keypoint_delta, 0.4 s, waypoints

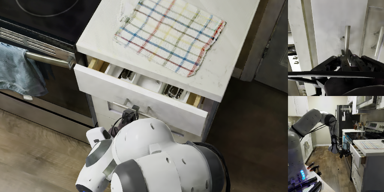R -29 1329 642, 38 32 87, -12 95 -29, 13. Camera 1190, 0 89 46, 100 0 0

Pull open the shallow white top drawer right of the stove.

R443495360494520496497495503
